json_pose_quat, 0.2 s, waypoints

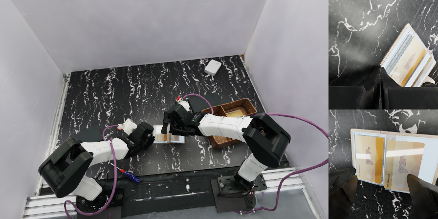R 265 -27 55, 51 31 -80, -3 -93 -38, 77. L 252 69 18, 63 -18 -76, 49 -67 56, 0. Camera -143 26 891, 54 -4 -84, -10 -99 -2
{"right": {"position": [0.265, -0.027, 0.055], "rotation": [0.182, -0.947, 0.064, -0.259], "gripper": 0.077}, "left": {"position": [0.252, 0.069, 0.018], "rotation": [0.212, 0.871, 0.348, 0.276], "gripper": 0.000}}

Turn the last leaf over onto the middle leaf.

{"right": {"position": [0.268, -0.041, 0.051], "rotation": [0.135, -0.952, 0.052, -0.269], "gripper": 0.078}, "left": {"position": [0.250, 0.073, 0.010], "rotation": [0.197, 0.876, 0.346, 0.273]}}
